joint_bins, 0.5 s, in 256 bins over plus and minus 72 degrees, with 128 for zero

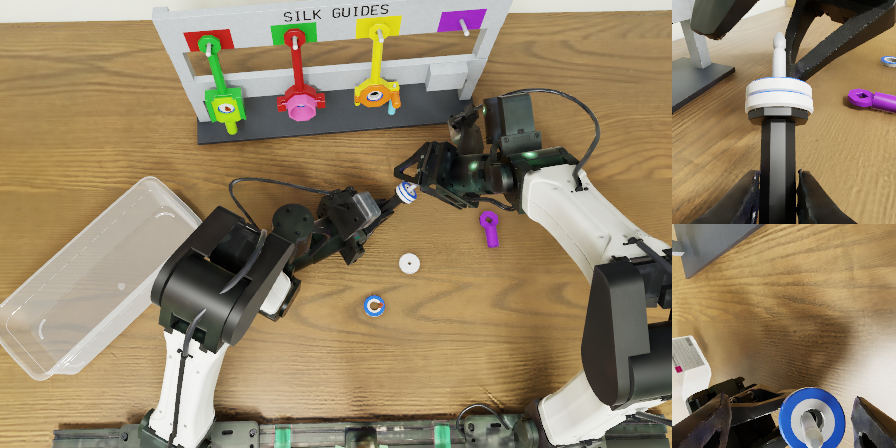R joints 8 103 64 -25 -37 29, 383 -92 105, 26 65 -71, -13 -71 -69, 57. L joints -29 126 37 77 31 8, 351 -45 57, 48 -86 -20, -87 -49 -2, 15. Camera 43 39 904, 32 -1 -95, -2 -100 0

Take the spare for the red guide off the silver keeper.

128 128 127 129 128 128 157 128 128 128 128 128 128 0
